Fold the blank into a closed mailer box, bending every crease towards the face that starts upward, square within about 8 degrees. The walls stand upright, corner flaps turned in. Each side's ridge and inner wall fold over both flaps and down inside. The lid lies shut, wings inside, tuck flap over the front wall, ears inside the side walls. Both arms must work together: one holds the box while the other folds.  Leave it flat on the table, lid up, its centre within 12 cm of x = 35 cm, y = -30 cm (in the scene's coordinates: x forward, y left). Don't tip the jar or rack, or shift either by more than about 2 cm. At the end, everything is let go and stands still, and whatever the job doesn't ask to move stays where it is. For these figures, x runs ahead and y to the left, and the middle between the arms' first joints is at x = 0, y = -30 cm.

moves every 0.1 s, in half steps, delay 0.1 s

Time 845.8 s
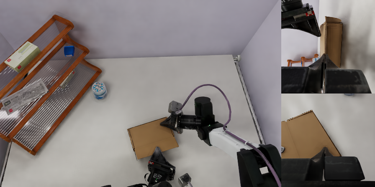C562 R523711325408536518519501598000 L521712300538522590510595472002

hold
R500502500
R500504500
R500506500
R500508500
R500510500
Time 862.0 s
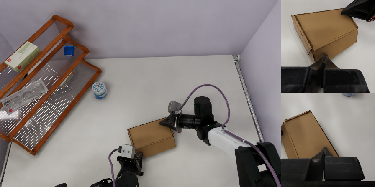C562 R523712326408536517519501598000 L504718296535531588591465477000

R546468502502490504500
R564464501506484510500
R568462503507482512500
R548460504511482513500
R532464501515480517500
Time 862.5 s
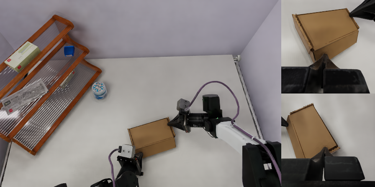C562 R532712326408537512516508598000 L504718296535531588591465477000

R522466499517480519500
R520464503519482521500
R514460511519486517500
R514462511519490515500
R511462513519490515500
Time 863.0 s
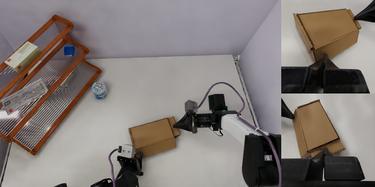C562 R538713324405532505508510599000 L504718296535531588591465477000

R511462515519490517500
R513462517519492517500
R515464515519492517500
R511462515517494515500
R505460518519496515500
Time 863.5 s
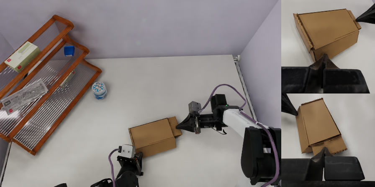C562 R541714323404528500503510599000 L504718296535531588591465477000

R499456518519498513500
R497452522519500513500
R497452528519500513500
R497454530521500513500
R497458528520502511500
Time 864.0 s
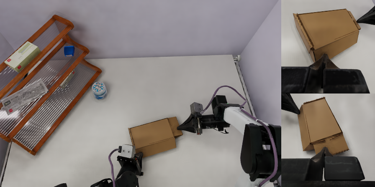C562 R542714322404527499501508600000 L504718296535531588591465477000

R497470518514502509500
R498480510508502504500
R500484506506500502500
R502488504
R502490504
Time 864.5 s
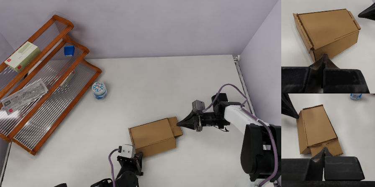C562 R541710325402522500501503600000 L504718296535531588591465477000

R502494502
R500496502
hold
hold
hold
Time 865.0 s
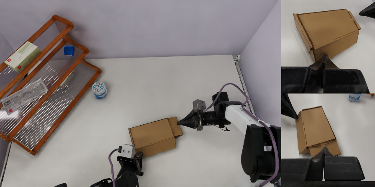C562 R541709325402522501501501600000 L504718296535531588591465477000

R502504498
R500504498
R500504498
hold
hold
R502504498
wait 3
R500490500 L500490494
R500478500500502498500 L501484486500502500500
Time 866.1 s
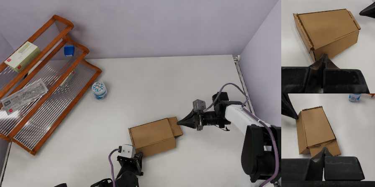C562 R541709325402522501501501600000 L504718296535531588591465477000

R500464500 L501478480500504500500
R502454502 L499470476
R502452500 L502456466
R502456500496504500500 L502450456
R496470498492510494500 L502444448
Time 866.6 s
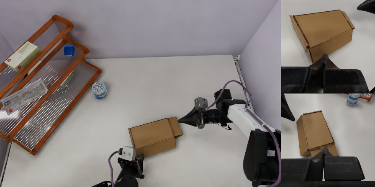C562 R541702326402522502501498600000 L505713292538530588590465473000

R490480496492514490500 L502442448
R486492495493520486500 L496468466503494518509
R482504499493522484500 L489496481508494536509
R478512505491522482500 L484516495514494553514
R479514511493524482500 L484524499515496561507
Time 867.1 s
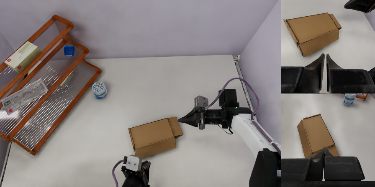C562 R540697324404527509510500600000 L510703285539528588590469470008

R481516513493524482500 L486524499519498565512
R481518511495526484500 L488520499519498565508
R481518511495526486500 L488516499521498567513
R482520509495526488500 L488514499521498565508
R481518511497526488500 L486512499521498565513
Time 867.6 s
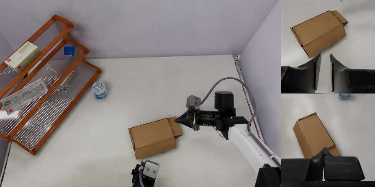C562 R536697324409536519521502598000 L512705284531529591595502467025

R483516511497526488500 L484512499523498567508
R484514509499526488500 L484510499523500567513
R484514509499526488500 L486508499523500567508
R480522509498522492500 L486508499523500565513
R478532509500516494500 L488504499523498565508
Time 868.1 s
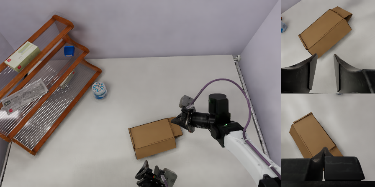C562 R532698324414543527531503595000 L514706284524527593587537467043

R476540509500512496500 L488504503521506559512
R474544507502510498500 L488502507518514555507
R472546507502508498500 L490500510516522549511
R470552507500508498500 L492506510514526547507
R472552507500508498500 L494516508510530547511
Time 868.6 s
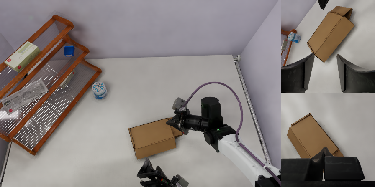C562 R528702323415544530534502594000 L515705285524522595570564467060

R476546507500508500500 L496518508506528542507
R480542507502508500500 L498518508504526536505
R486532507502508500500 L494518506503518526500
R490526508502506500500 L494522506503522530507
R494522506 L496522506502526534507
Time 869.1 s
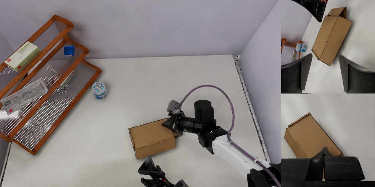C562 R524706323416544531535502594000 L516705286533523592551577463069

R496522506 L498526508504530540511
R496522504 L498524510504534542507
R498524502 L500522508506536542511
R498520502 L502522508506536544507
R498512502 L500516502503528532505
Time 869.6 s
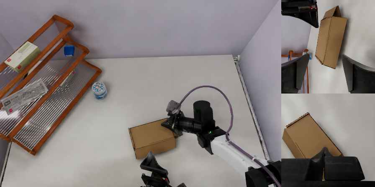C562 R524708324416545531536502593000 L517707288542527587527587459084

R498500506 L498512500501518520500
R498496504 L494512496500512510500
L490512498498506506500
L488512497498504504500
L486512499
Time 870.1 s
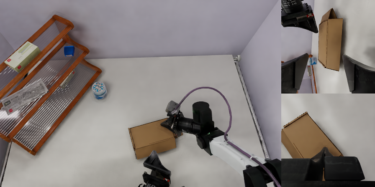C562 R523709324417544533538501593000 L518707288547530583515590459086

L488508499
L492502500
L500494500
L500492500
L500490500
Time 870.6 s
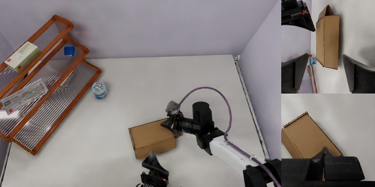C562 R523709324417544533538501593000 L517710288547532582512590458087

L500492500
L500496500
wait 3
R500502498 L506506508498490506500
R498506498 L513510517496482510500
R498508500 L519512527493474514500
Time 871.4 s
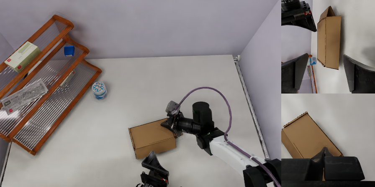C562 R523709324417544533538501593000 L517708288547532582513590458087

R496510500 L521520533493468518500
R496510502 L509532532493466524500
R496512504 L499538526493466526500
R496508506 L493534520493470524500
R498504508 L487530517495478518500
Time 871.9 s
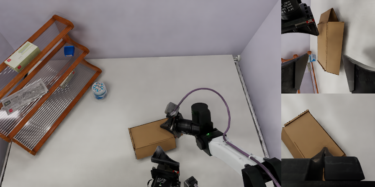C562 R523711323417545532537503593000 L523708293533537587515589457087

R498500510 L481528515497484516500
R498498510 L479528515499488512500
R498498510 L483526515502490510500
R498498510 L487524515502492508500
R500498508 L489524516502494508500
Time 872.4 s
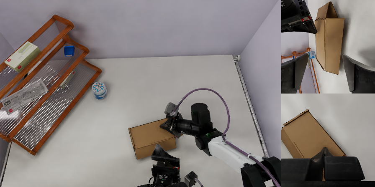C562 R523712323417545532537502593000 L522711295527540588514588455087

R500498506 L491522512502494508500
R500498504 L494522508502496508500
L496522504502496508500
L496520502502498508500
L494520502502498508500
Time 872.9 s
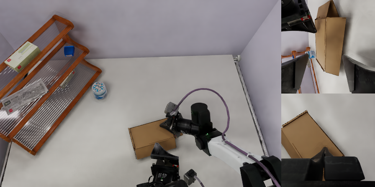C562 R522711324417544533537501593000 L521711297526540588515588456087

L494520502502498510500
L494518502502498510500
L494510502502498508500
L496500502
L498494502
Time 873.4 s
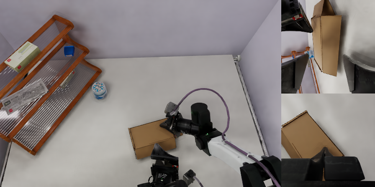C562 R522711324417544533537501593000 L521714297524541588512589456087

L500494502
L500496500
L502496500
L502496500
hold
L502496500
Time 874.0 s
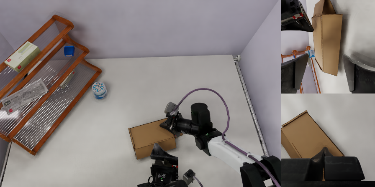C562 R522711324417544533537501593000 L520714297523540589511589457087

L502496500
L504496500
L504496500
L504496500
L502496500
hold
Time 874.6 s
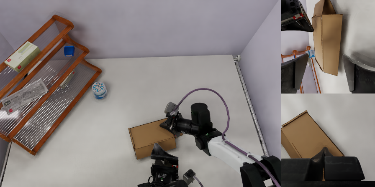C562 R522711324417544533537502593000 L520714297523540589511589457087

hold
R500502500
R500504500
R500506500
R500508500
R500506500
R500506500
R500508500
R500510500
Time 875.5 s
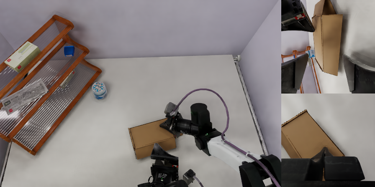C562 R522712324417544533537502593000 L520714297523540589511589457087

R502512500
R502514498
R502514496
R502514496
R502514496
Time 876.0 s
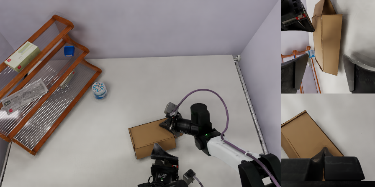C562 R522712325416543533537500593000 L520714297523540589511589457087

R502514496
R500500500500500500500
R500500500
hold
hold
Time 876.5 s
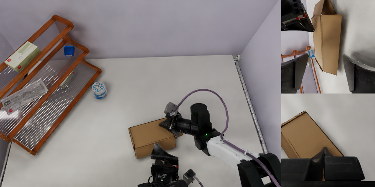C562 R522712325416543534537499593000 L520714297523540589511589457087

L502500500
L502502500
L500504500
L502504500
L502506500
L502508500
L500510500
L502510502
L500512502
L500514502
L500516500
L500518500
L498520500
L498522500
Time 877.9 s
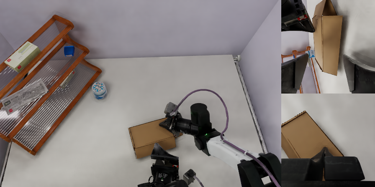C562 R522712325416543534537499593000 L521714297524540589512589457087

L498524502
L496526500
L496528500
L496528500
L494528500
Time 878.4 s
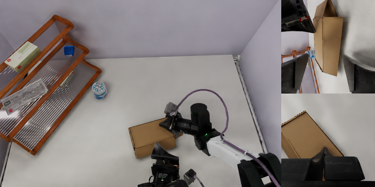C562 R522712325416543534537499593000 L521713297524539589514589457087

L494530500
L494530500
L494530500
L492528500498500506500
L492522500498500506500
L494510500
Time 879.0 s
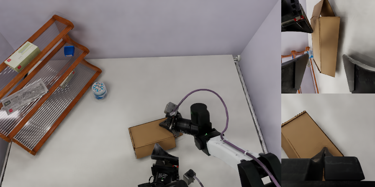C562 R522712325416543534537500593000 L521716297524539589513589457087

hold
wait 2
L498500502
L498498506
L498498510
L498494510
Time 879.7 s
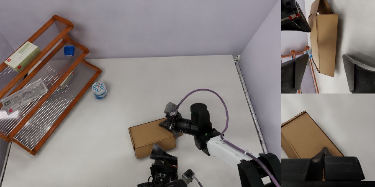C562 R522712325416543534537500593000 L520717298523540589512589456087

L498494510
L500494510
L500494510
L500494510
L500494510
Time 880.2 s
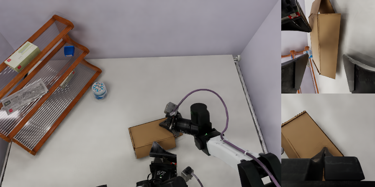C562 R522712325416543534537500593000 L520717300523540589512589456087

L500494510
L500494510
L500494510
L500494510
L500494510
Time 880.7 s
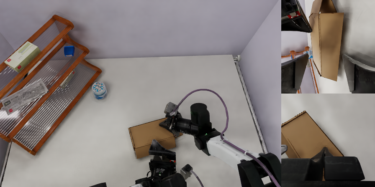C562 R522712325416543534537500593000 L519717302522540589512589456087

L500494506
L502494504
L502494500
L502494500
L502494500
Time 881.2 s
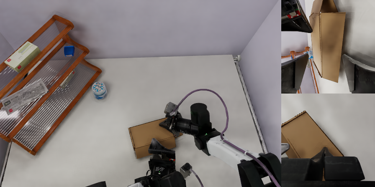C562 R522712325416543534537500593000 L519717303523540589512589456087

L502494500
L502494500
L502494500
L502496500
L502494500
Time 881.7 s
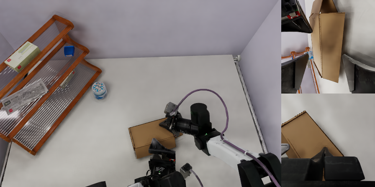C562 R522712325416543534537500593000 L519717303523541589511589456087

L502496500
L502494500
L500496500
L502496500
L502496500
L502496500
L500496500
L500496500
L502496500
L502496500
L500496500
L500496500
L500496500
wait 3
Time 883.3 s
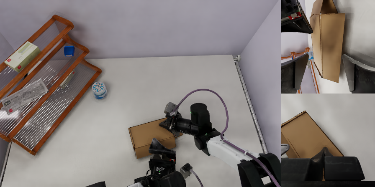C562 R522712325416543534537500593000 L519717303524541588511589456087

hold
L498498502
L498498504
L498496504
L500494504500502500500
L500492502
L502492500498506500500
L502492498500508502500
L504494494504508502500
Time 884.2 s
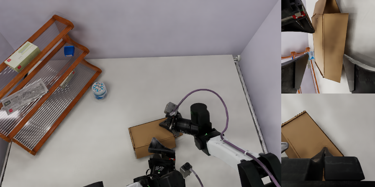C562 R522712325416543534537500593000 L519715303524540588512589456087

L504496494506508502500
L506494492508508502500
L508492490508508500500
L510488490510508500500
L510486490510510498500
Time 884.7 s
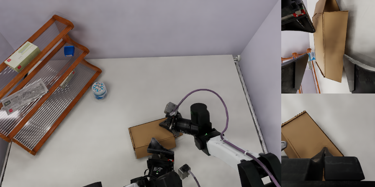C562 R522712325416543534537500593000 L518715303527539588510590458087

L511486488510510498500
L511484488510512498500
L513484489510512498500
L515482489510512498500
L514482491512512499500
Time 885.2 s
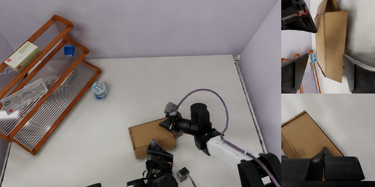C562 R522712325416543534537500593000 L518714302531535589509592461087

L514482491512512499500
L512482491512512497500
L512480491512512497500
L512480491512512497500
L514478491510512498500
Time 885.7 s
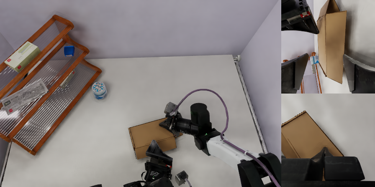C562 R522712325416543534537500593000 L518713300536530588508593465087

L514478491510512498500
L514476493512514497500
L512474493512514497500
L512474493512516495500
L514472493512516495500
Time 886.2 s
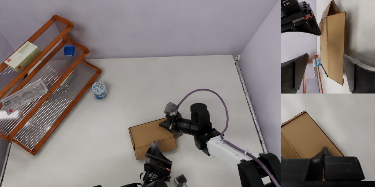C562 R522712325416543534537500593000 L518712299542526587505595468087

L514474495510512494500
L516478495508510496500
L514484497506506496500
L512488497504506498500
L510494496
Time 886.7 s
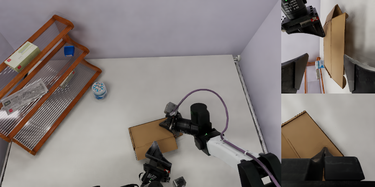C562 R522712325416543534537500593000 L519709299546522586506596472087

L508496496
L508496496
L506500496
L504500496
hold
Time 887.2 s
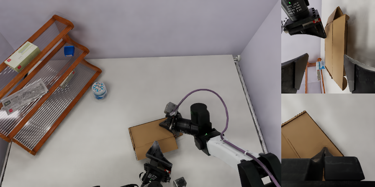C562 R522712325416543534537500593000 L519708299547521586506596473087

hold
hold
L500506500500500500495
L500508502500500500495
L500512502500500500494
L500516502500500502494
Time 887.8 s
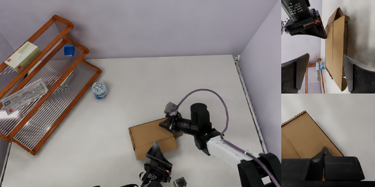C562 R522712325416543534537500593000 L520708299548520585507596474082

L500520502498500502495
L498524502498500504494
L498528502498500506494
L498532502498500506494
L498536502498500506494
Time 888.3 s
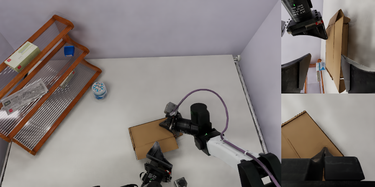C562 R522712325416543534537500593000 L520707299549519585508596474073

L498538502498500506494
L496540502498500508494
L496540504498500508494
L496540504498500508494
L496540504498500508494
